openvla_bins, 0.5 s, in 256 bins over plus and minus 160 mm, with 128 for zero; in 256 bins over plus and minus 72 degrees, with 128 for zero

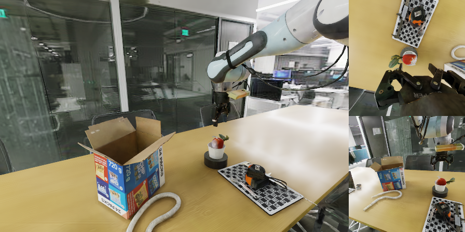R 232 42 855, 3 96 28, -71 22 -67, 88. Camera 526, -2 -96 -29

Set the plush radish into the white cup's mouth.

128 128 128 128 128 128 255
